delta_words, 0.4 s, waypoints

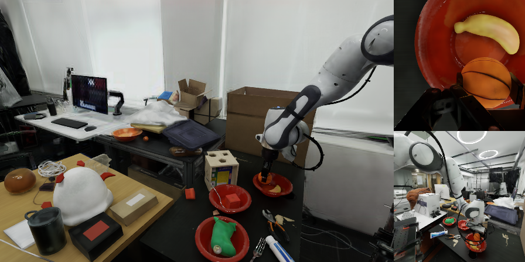R 335 542 799, 0 100 2, -50 2 -86, 56. Camera 606, 0 36 93, 100 -1 0

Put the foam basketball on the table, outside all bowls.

R right 30 up 54 away 10 tipnear 1 close 40
